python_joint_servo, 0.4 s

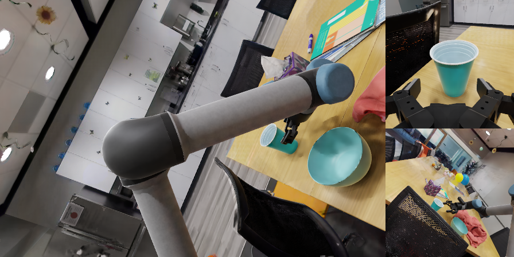R joints -213 -45 91 -89 -36 -141, 626 -4 100, 7 92 -39, 99 -9 -4, 85. Camera 74 -546 568, 57 79 -21, 23 -40 -89
arm.servo_j([-3.710, -0.781, 1.595, -1.546, -0.630, -2.465])
arm.gripper.move(0.085)

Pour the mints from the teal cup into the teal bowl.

arm.servo_j([-3.714, -0.752, 1.585, -1.543, -0.611, -2.526])
